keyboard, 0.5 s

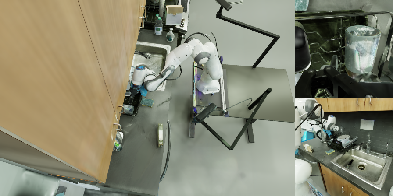R -125 1577 764, -25 90 -36, -20 -41 -89, 85. Camera 1856, 1 89 45, 100 -1 0

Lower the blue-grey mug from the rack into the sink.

> a4 f10 s4 k1 x1
